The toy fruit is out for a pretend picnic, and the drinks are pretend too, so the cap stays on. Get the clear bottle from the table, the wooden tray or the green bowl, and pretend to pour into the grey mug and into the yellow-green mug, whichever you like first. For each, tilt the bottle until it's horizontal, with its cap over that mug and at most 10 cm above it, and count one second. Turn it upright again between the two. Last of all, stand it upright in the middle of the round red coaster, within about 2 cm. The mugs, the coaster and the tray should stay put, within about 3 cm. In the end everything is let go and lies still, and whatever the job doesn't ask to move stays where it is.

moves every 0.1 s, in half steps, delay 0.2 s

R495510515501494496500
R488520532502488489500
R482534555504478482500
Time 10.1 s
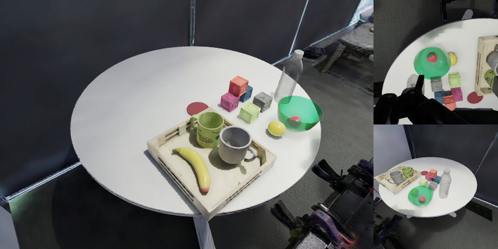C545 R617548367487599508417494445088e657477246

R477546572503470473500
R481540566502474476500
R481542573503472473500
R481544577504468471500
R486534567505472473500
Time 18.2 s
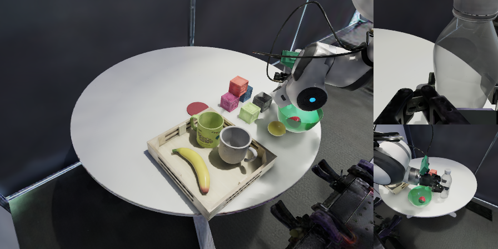C545 R602621445525536590596500473063e597493334

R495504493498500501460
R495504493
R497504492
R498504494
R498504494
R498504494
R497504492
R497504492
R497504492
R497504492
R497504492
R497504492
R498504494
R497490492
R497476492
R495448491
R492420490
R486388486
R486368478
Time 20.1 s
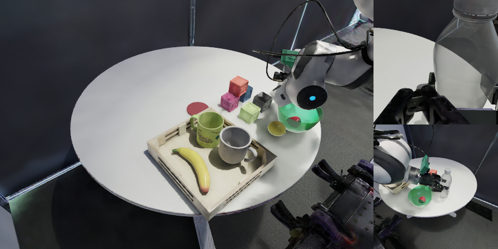C545 R601620445524537590596501474063e598492334

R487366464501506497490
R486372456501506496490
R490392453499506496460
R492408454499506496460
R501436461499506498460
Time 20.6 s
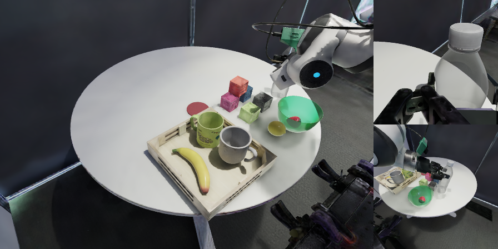C545 R596601446523536590597501475064e604483326

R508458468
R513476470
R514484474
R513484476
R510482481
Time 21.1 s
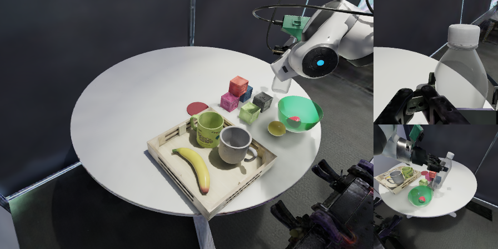C545 R594594443524537590597501474063e607477320

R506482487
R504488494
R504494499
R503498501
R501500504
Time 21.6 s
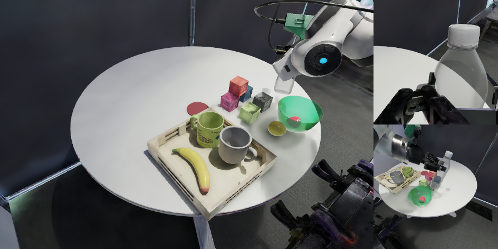C545 R595592440525537589596500472063e608476317

R499502504
R499502504
R499502503
R497504503
R497504503
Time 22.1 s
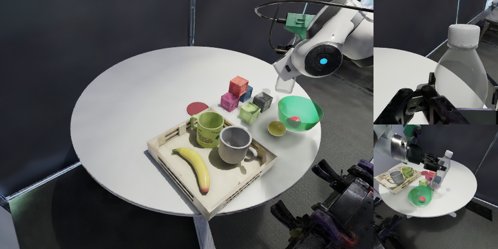C545 R596591440526537589596500472063e609475316

R486490490501500508490
R473476478503502516490
R455462459507502525490
R443450442508502533490
R443448435508502535490
R443450429509504537490
R443454425510504539490
R440458422510506541490
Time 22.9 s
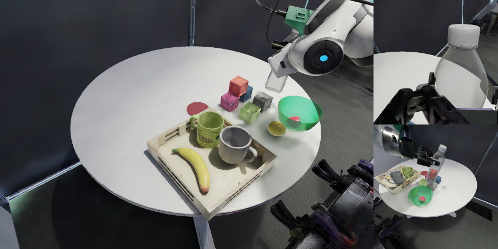C545 R587586434522537590595514471063e610472311

R460470440509504531490
R457474439508504529490
R454480438509504531490
R443480429511504536490
R452482443508504529490
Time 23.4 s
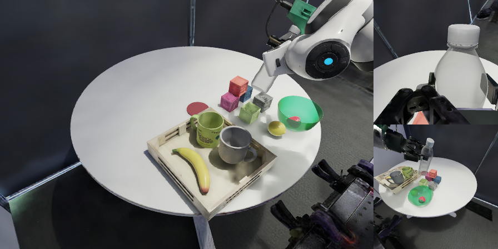C545 R577581423517537592589533470063e614469303

R451486441509504531490
R449488440510504533490
R440492432511504536490
R451492445508502529490
R449496442509502531490
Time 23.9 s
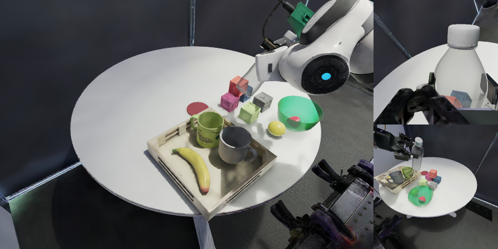C545 R566580411512535593580552470063e614468299

R448498442508504533490
R440502434509504537490
R449500446508502529490
R446506445509502531490
R444514446508504533490
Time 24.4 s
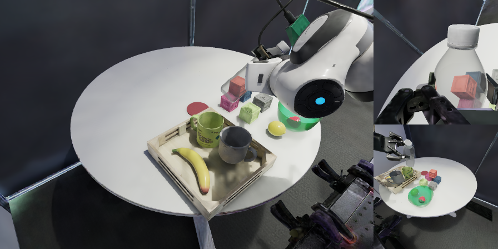C545 R555581400508532594570566472063e612468296

R436522440509504537490
R447520453506504530490
R445528452507504531490
R440532451508504533490
R432536448509504537490
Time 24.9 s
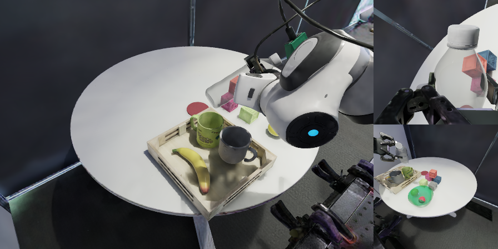C545 R547584389504529596557578474063e607469295

R424544442510504541490
R420550442511504543490
R422550449508504542490
R423556451509504543490
R428556458509504543490
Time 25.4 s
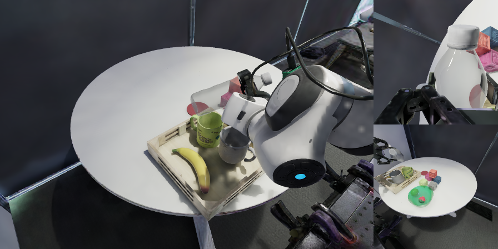C545 R537589378501523597538590479063e598472295

R433554462508504542490
R449544476504504530490
R455540480503504527490
R460536484503504527490
R462532484503504527490
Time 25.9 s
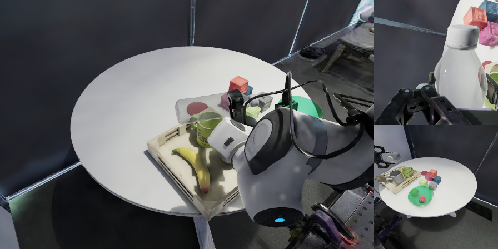C545 R530596371498518598520596483063e588478296

R464532483502502525490
R467530484503502520490
R470528487503502520490
R473528489502502518490
R473528489500502519490
